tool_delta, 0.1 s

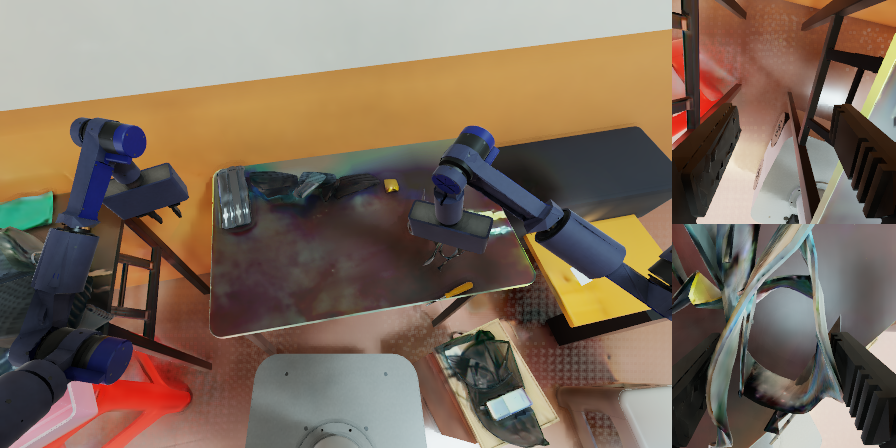R 258 661 321, 30 95 7, 86 -24 -44, 44. L -414 676 410, 2 100 3, 93 -3 36, 39. Base. Head 0 60. Camera 751, 0 87 50, 100 0 0

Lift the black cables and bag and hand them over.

R501486498506500482486 L500500500500500500501
